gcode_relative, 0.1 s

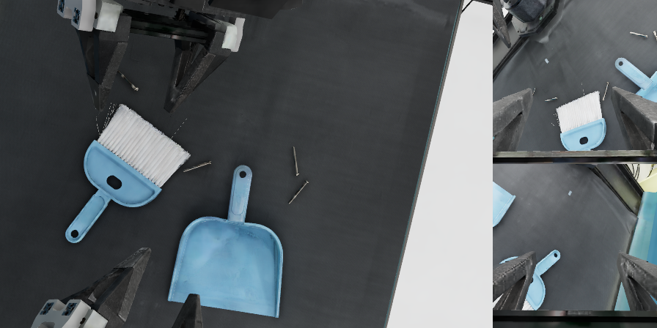R 20 -76 277, 6 86 -50, 67 34 66, 65. L -52 73 271, -11 -85 -52, -68 44 -58, 63. Camera -109 8 693, 5 -13 -99, -96 -27 -1

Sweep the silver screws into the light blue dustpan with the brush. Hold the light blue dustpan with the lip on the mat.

T1 G91 G1 X2.7 Y7.3 Z-3.8 A-2.5 B-2.8 C1.8 S63.2
T2 G91 G1 X-4.3 Y-6.5 Z-4.0 A1.7 B-2.9 C-2.4 S63.2
